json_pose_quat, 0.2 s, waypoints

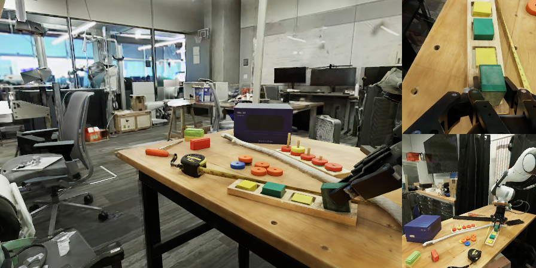R 473 -147 40, -20 68 -71, 96 28 0, 27. Camera 58 -288 220, 64 74 -21, 75 -66 -1
{"arm": {"position": [0.473, -0.147, 0.040], "rotation": [0.306, -0.554, -0.740, -0.229], "gripper": 0.027}}

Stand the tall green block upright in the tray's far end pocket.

{"arm": {"position": [0.472, -0.143, 0.041], "rotation": [0.307, -0.553, -0.740, -0.228], "gripper": 0.000}}
